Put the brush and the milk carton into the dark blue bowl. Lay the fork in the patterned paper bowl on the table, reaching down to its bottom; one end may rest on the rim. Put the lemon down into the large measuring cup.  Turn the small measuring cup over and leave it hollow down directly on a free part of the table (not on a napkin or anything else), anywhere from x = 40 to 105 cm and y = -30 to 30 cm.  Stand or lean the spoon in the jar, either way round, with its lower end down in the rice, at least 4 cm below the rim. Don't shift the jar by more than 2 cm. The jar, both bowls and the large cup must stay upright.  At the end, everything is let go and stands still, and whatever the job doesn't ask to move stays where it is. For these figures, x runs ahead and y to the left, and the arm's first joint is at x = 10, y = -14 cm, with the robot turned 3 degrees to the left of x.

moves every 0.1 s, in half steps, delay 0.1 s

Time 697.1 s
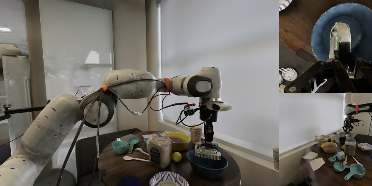C504 R575576402498600500537501593019e461520371

R489586506
R485564501
R485548499
R484526497
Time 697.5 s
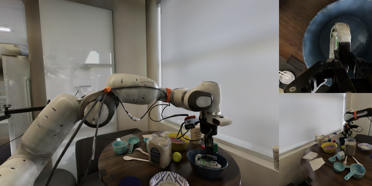C504 R576590403498600500537501593019e461520372

R485508499
R487498498
R487492500
R489494499501500496540
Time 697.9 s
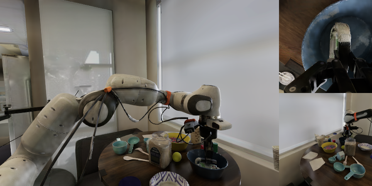C504 R576593403498600500537501593019e461519371

R489496499501500496540
R487500498499500498540
R484508497498500501532
R487494498499500503523
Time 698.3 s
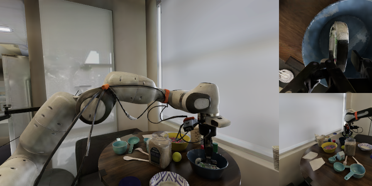C504 R576590403501600500537499593041e459517371

R490472501499502503514
R490460509499492504506
R483454518499482509500
R471460533496460514500
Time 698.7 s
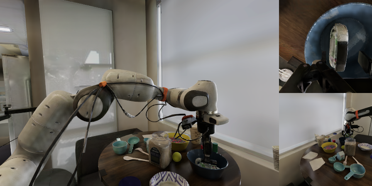C504 R574587403502600500536499593060e457515371

R463466548495444516500
R457474560494432519500
R455478567492426521500
R453492574490422522500
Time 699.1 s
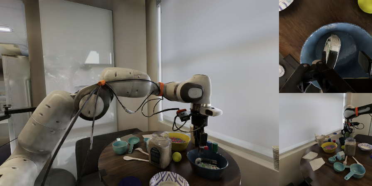C504 R566580411495600496507505600060e456515374

R454506578490422520500
R462520571490422520505
R469528561487422519505
R473530551487422517500
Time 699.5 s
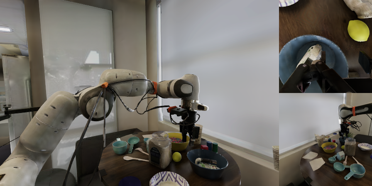C504 R558580421491599487473510596063e456516379

R474532549485422518500
R471534547484424516500
R468538550483426514500
R472536543485436513500
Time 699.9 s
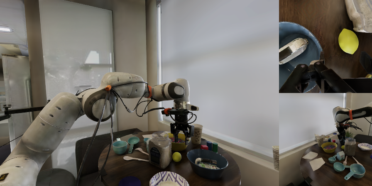C504 R552584431494596474435516574065e455518385

R476536535489446510500
R490526520494464508500
R500518506498478507500
R506510498502488506500
